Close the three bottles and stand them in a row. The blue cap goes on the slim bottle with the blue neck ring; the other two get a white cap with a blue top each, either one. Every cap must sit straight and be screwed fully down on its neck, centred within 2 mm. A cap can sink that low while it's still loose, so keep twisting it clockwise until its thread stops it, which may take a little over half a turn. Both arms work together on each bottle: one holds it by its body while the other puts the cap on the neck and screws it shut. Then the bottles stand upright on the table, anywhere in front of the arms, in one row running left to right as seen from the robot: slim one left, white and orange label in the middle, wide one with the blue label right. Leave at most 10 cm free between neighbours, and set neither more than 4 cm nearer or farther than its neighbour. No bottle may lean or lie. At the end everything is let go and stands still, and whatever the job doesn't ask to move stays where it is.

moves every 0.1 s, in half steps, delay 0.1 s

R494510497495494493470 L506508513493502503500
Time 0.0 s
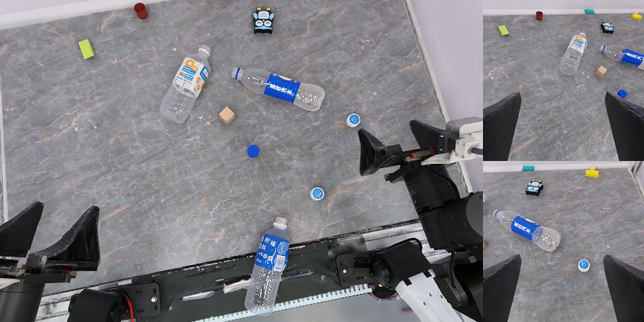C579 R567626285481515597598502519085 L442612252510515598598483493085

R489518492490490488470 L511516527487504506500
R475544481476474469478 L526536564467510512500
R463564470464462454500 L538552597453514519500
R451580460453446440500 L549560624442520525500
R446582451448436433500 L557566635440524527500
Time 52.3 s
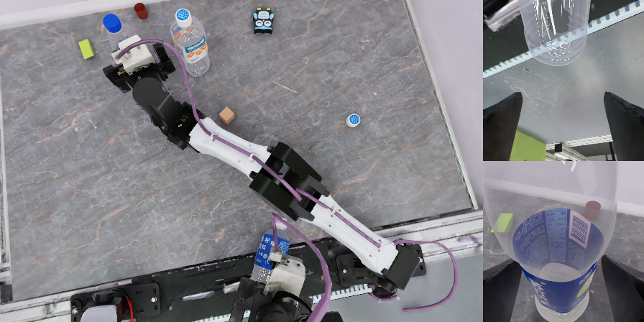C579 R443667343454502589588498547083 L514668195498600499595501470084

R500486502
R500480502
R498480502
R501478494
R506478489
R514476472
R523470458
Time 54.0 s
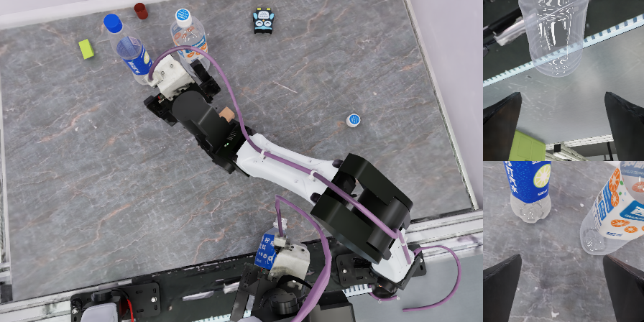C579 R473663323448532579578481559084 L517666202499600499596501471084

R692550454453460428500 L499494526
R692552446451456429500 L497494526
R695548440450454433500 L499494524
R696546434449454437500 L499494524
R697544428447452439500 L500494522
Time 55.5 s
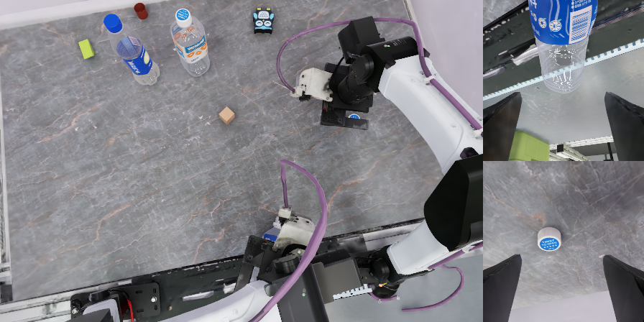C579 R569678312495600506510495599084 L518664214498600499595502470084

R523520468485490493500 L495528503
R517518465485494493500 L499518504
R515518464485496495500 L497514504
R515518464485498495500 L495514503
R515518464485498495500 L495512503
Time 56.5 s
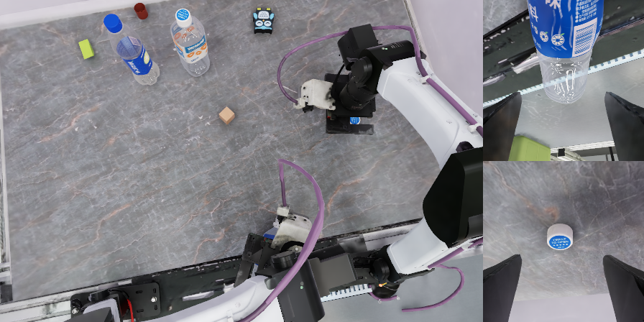C579 R572681308499600499503501600084 L518668215497600499595502470084

R502500498
hold
hold
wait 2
R500508502502500500471 L498514498
R500514502502500500471 L500530498
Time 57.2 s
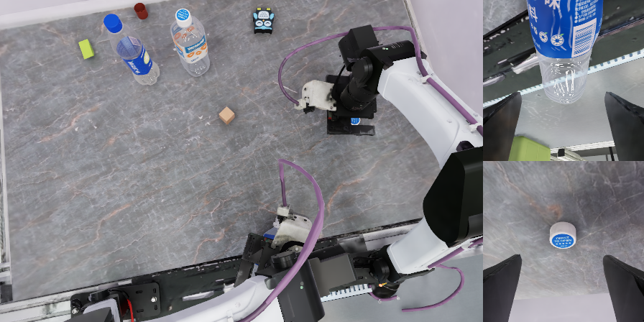C579 R572681307499600498503502600081 L518668215497600499595502470084

R500526502502500500479 L502552498
R499532506 L508564500
R498536510 L512574500
R498534512 L514576501
R497526516506500503500 L516560503503500494500
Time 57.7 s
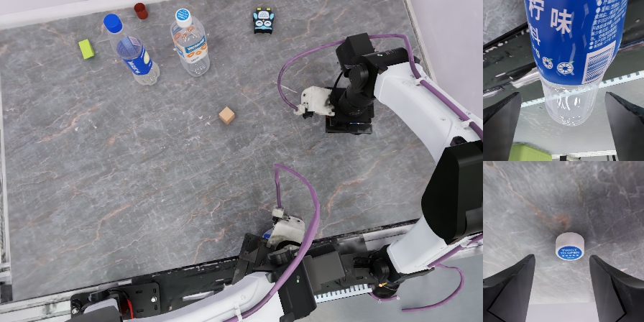C579 R573686305500600495503505600056 L516679214495600498595504470084

R497518518507500503500 L518542503503500493500
R497510518507500503500 L518522503503500493500
R495504513508500502500 L516510503501500494500
R496502511 L512506502
R496500509 L508504500
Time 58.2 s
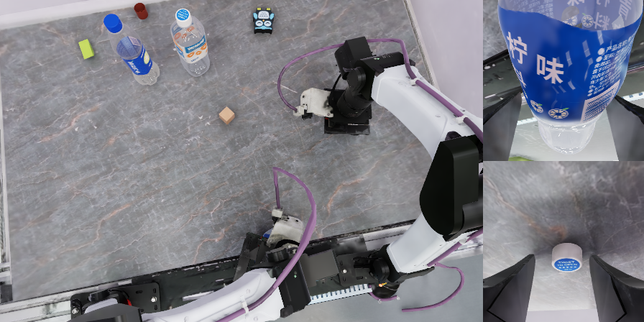C579 R573689306499600496504504600056 L517685214497600498595502470084

R496500509 L506504499
R496498509 L504504499
R496498509 L504502499
R497498506 L504500499
R497498504
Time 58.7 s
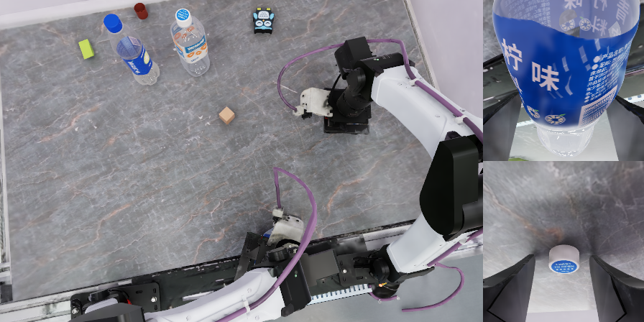C579 R573689307499600498504502600056 L518686214497600498595502470084

hold
hold
hold
R498498500500500500460 L502498500500500498460
R498498500500500500460 L502498500500500498460
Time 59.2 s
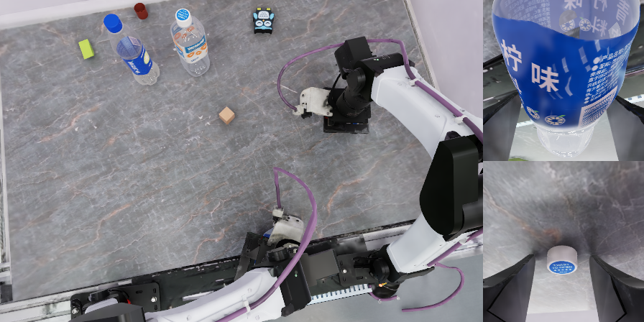C579 R573689307499600499504501600051 L518686214497600498595502470080

R500498500500500500460 L502498500500500498460
R500498500500500500472 L500498500500500500460
R500498500500500500471 L500498500500500500460
R500498500500500500472 L500498500500500500460
R500486500 L500484500
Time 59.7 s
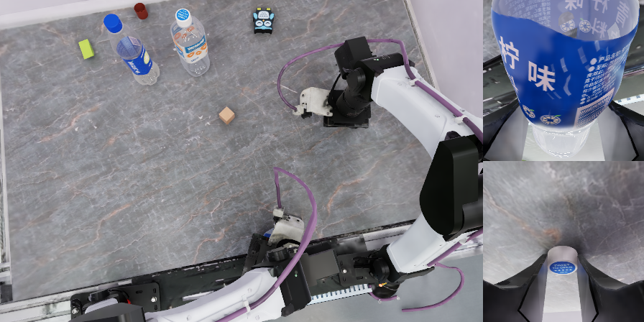C579 R573689307499600499504501600029 L518686214498600498595502470063

R500474500 L500470502
R484436497503494505490 L495442517505506497490
R470396496506488509490 L491414535507512493490
R443360491516474521490 L475416566512524488490
R414340483523460531490 L461422596520534483490
R391342464523448539490 L446442618526542481490
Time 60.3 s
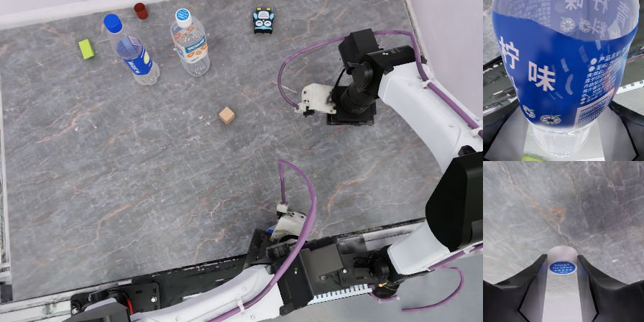C579 R570678306497600502499498600029 L518679219501600500594499465063

R383352455520442545490 L437462624532548482490
R380360456519442547490 L432476619536550481490
R380362458519442549490 L440478619541552477490
R375362461521444549490 L448468618548554475490
R371360461523444549490 L457460618552554472490
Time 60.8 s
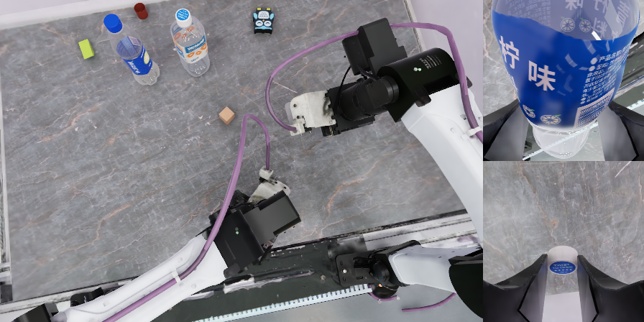C579 R552652300473596511471481594029 L505674239513599511583496445063

R366362457525442548490 L459454618558554473490
R364364453528438546490 L458450620560554475490
R364370447536422544490 L461440627562558475490
R364374443543408541490 L464432634564560476490
R374394445548406536490 L467422640566564474490
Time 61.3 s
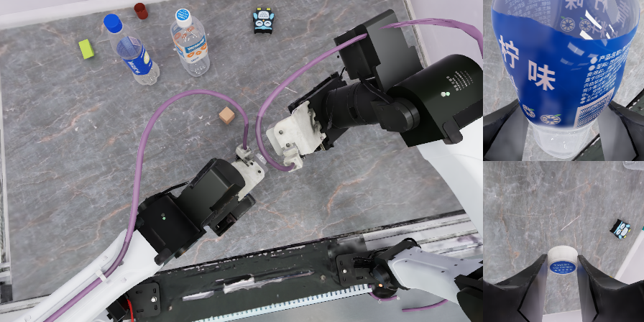C579 R530630293448584511447457573029 L492668259530590532566504425063

R382408448550408534490 L468416643570568475490
R406440461539430528490 L480418633568566477490
R423458477530450524490 L491422620563564478490
R443472489520470520490 L509434589552554482490
R456480494513482517490 L520444567542544484490
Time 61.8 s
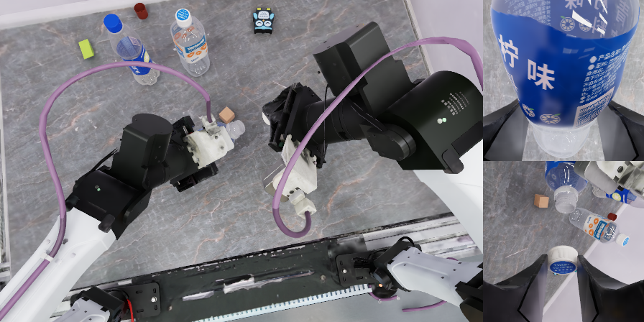C579 R515621286435576503430439536029 L481659282550574545544523413063

R467486493508488514490 L526456544531532488490
R473482493506490513490 L526460532525522489490
R477480491506490511490 L521460527520514490490
R477480491504490511490 L520462524516508491490
R480480490504492511490 L516464523514506491490
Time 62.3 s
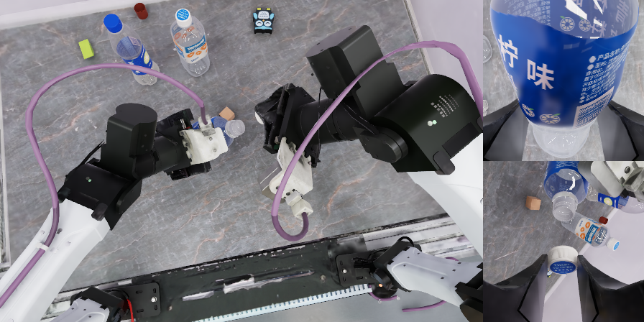C579 R512622286434575503429437532029 L482657286558569544532530410063

R480480490504492511490 L516464523514504491490
R481482492504492511490 L512468521512504492490
R487486493502494509490 L509480514509502494490
R494492497 L505490507
hold
